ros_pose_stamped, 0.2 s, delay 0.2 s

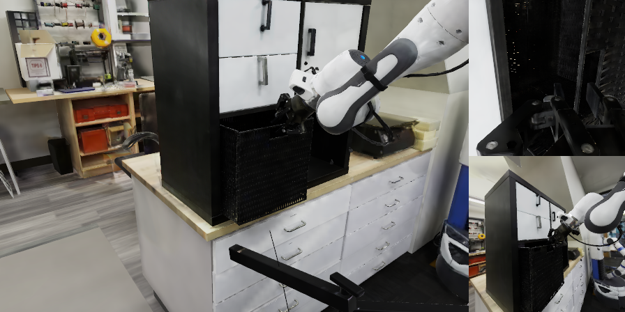R 697 34 356, 76 2 -65, -65 1 -76, 32. Camera -36 778 643, 74 -58 -35, -61 -79 0
pose: {position: {x: 0.6966, y: 0.0339, z: 0.3556}, orientation: {x: -0.643, y: 0.642, z: -0.286, w: 0.305}}
gripper: {position: 0.0321}

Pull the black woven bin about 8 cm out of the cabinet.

pose: {position: {x: 0.6681, y: 0.0307, z: 0.3835}, orientation: {x: -0.639, y: 0.643, z: -0.289, w: 0.308}}
gripper: {position: 0.0320}
